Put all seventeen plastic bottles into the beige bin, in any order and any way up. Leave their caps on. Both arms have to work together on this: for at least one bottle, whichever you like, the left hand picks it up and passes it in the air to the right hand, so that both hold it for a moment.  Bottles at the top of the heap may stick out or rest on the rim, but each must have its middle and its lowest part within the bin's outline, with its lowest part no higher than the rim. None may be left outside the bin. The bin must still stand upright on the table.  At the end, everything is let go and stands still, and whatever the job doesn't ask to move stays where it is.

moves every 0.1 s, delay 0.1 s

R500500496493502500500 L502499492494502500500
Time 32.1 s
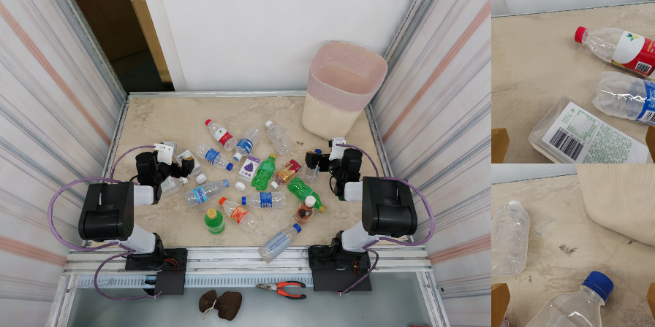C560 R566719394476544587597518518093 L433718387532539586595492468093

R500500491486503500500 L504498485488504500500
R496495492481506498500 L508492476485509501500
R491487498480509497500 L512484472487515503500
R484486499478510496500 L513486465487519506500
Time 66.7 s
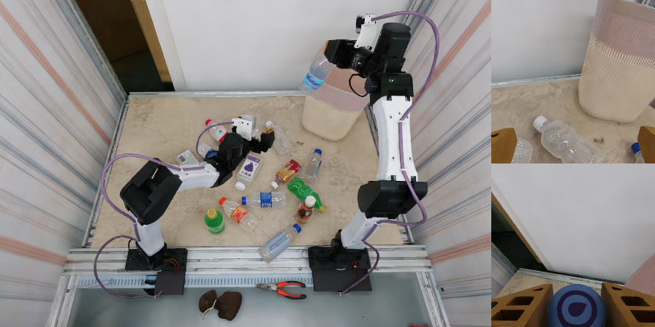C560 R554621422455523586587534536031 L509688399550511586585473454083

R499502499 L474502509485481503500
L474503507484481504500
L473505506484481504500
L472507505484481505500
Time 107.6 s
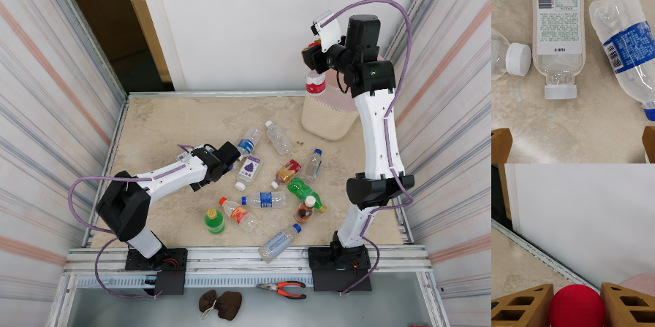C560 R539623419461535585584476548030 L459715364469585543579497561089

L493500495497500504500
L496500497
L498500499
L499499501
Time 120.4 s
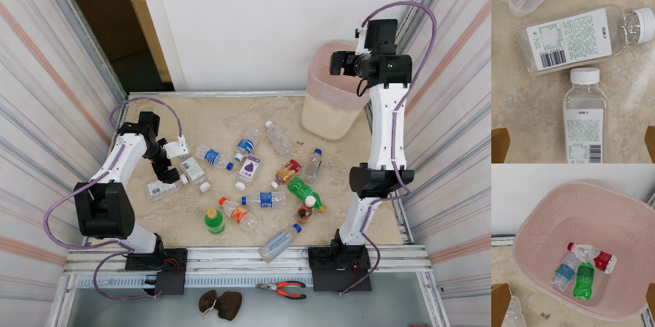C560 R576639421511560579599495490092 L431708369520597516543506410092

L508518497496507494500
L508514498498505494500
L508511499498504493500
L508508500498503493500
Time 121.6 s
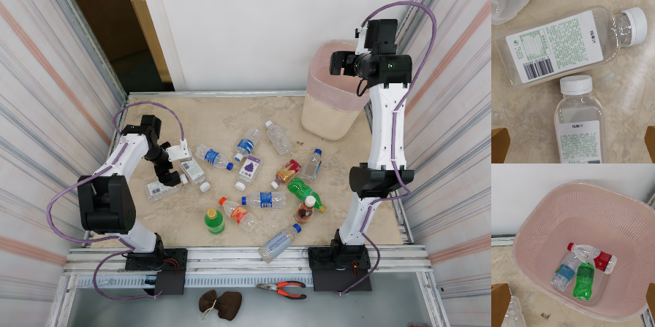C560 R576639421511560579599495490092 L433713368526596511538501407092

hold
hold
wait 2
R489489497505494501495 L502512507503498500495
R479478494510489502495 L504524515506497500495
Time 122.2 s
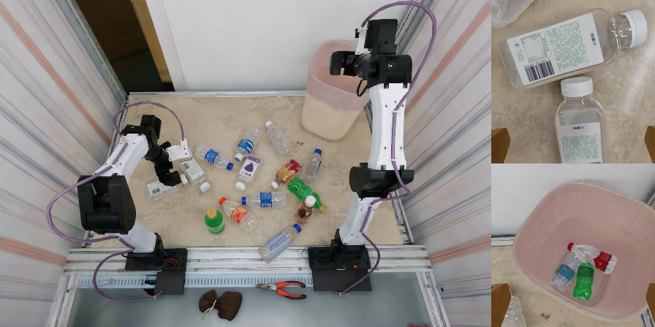C560 R576639421511560579599495490091 L433713369526596512537501407091

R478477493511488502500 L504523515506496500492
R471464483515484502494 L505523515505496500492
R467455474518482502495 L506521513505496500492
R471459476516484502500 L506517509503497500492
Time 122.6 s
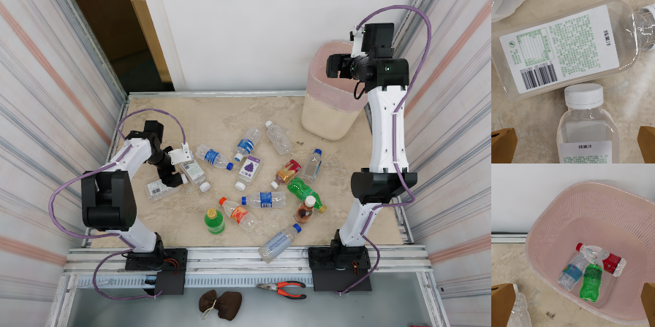C560 R571639420504559581600496498084 L433722371526595515539503408081

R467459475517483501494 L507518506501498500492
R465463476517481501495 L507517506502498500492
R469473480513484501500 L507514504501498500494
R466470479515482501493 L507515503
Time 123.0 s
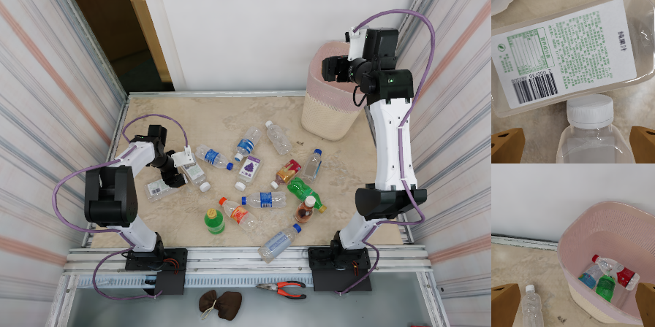C560 R561631412490549586599496514078 L434729371526595515540503408069

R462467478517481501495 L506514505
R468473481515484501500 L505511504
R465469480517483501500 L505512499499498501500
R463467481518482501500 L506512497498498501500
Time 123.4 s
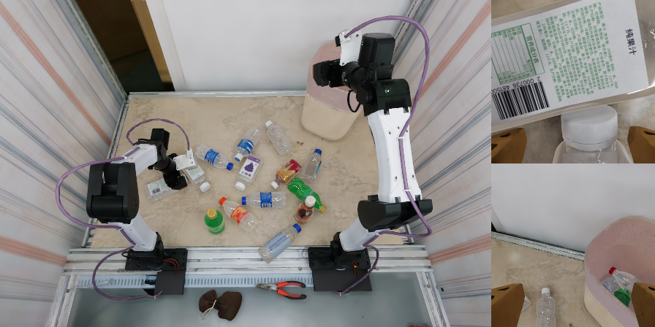C560 R553628408480542588597495525072 L435732371526595515540503409068

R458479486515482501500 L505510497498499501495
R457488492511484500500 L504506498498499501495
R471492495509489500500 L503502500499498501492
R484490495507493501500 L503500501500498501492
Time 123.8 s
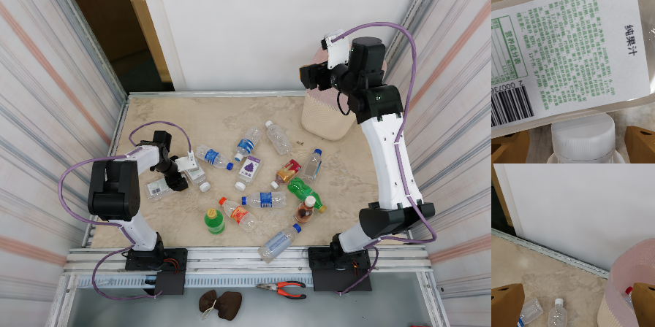C560 R541626406467535588592492537072 L435735370526596513540501409062

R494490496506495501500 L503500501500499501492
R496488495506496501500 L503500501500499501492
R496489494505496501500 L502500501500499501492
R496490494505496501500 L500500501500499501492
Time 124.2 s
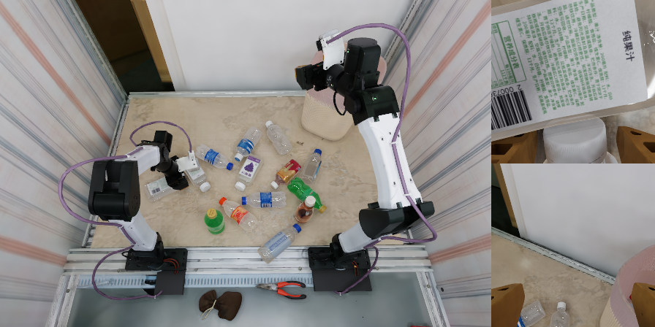C560 R539626406466534588592491539072 L436735370526596513541501409051

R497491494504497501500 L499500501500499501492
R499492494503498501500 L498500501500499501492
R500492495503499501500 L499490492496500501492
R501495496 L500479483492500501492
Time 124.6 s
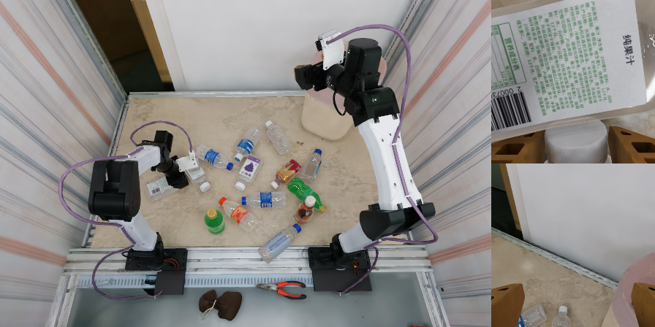C560 R538623405463530588590491542072 L436735370526596513542501409039

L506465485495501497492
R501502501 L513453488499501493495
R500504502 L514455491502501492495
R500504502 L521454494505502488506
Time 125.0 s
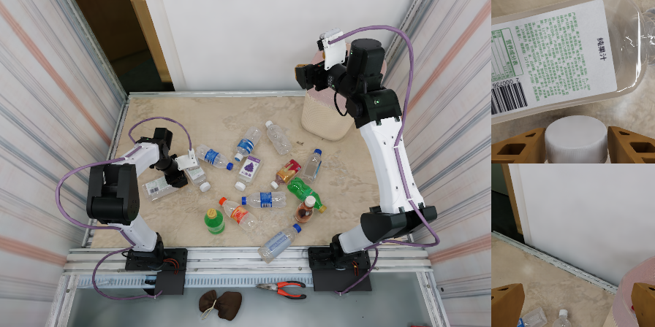C560 R538622404462529588590491542072 L437728368527596511541499409039

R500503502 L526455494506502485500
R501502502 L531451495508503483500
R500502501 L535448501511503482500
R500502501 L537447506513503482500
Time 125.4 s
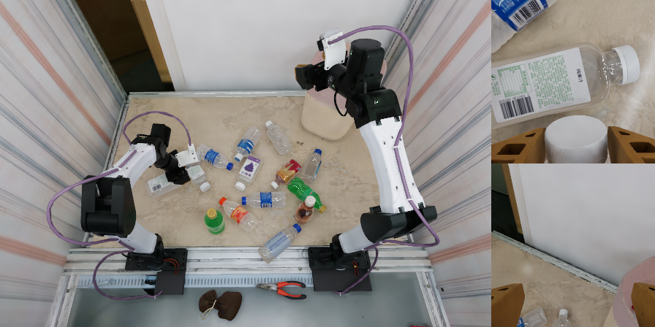C560 R538622404462529588590491542072 L443718368536592517540501408039

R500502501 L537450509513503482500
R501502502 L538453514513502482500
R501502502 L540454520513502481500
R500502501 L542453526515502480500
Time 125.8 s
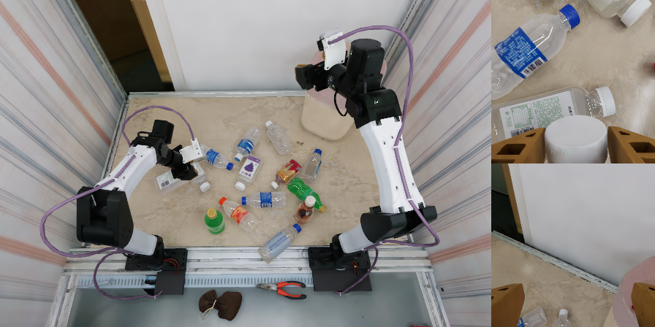C560 R538622404462529588590491542072 L454708369549584523538503408039

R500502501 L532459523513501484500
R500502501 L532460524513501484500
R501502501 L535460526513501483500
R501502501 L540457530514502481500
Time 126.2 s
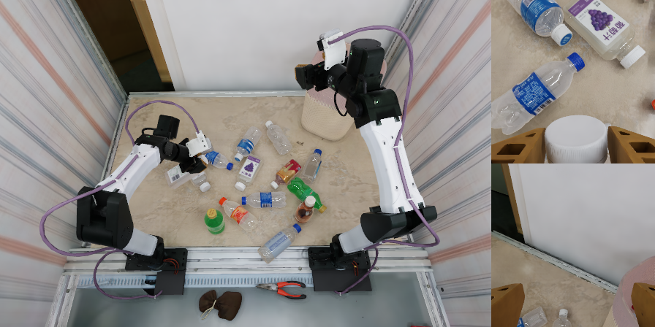C560 R538622404462529588590491542072 L461703374557577529539506408039

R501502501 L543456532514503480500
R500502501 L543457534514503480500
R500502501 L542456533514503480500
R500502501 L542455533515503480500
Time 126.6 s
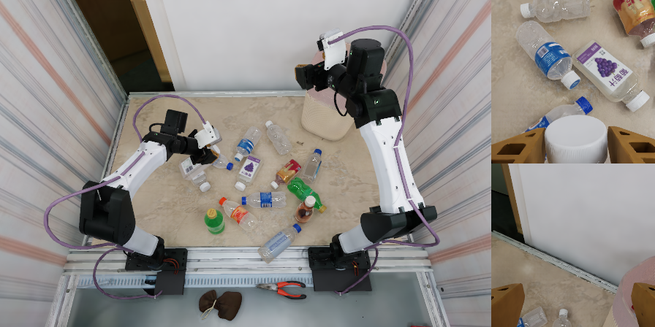C560 R538622404462529588590491542072 L472697381567566534539508408039

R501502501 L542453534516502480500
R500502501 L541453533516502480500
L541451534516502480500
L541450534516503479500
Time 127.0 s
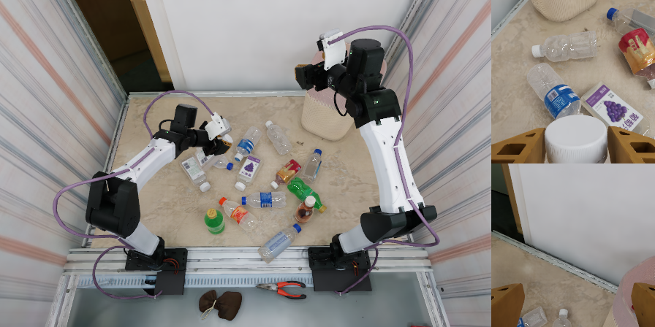C560 R538623404462529588590491542072 L483691389575554539541509409039

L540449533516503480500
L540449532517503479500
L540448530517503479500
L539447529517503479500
